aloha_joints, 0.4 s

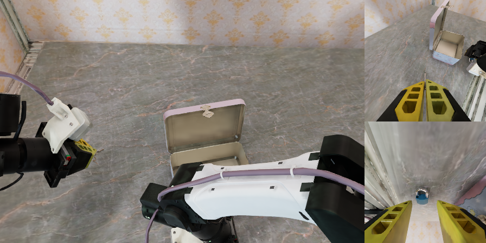R joints 69 108 66 -66 14 -32, 128 -85 25, 10 -37 -92, 97 22 2, 42. L joints -1 49 38 -38 34 32, 231 193 170, 50 -60 -62, -77 -64 0, 0. Camera -98 -19 697, 62 6 -78, 7 -100 -2
[-0.020, 0.860, 0.665, -0.655, 0.600, 0.565, 0.00, 1.197, 1.891, 1.160, -1.155, 0.239, -0.552, 0.46]

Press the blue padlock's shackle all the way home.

[-0.020, 0.860, 0.665, -0.655, 0.600, 0.565, 0.00, 1.198, 1.897, 1.165, -1.182, 0.234, -0.552, 0.45]
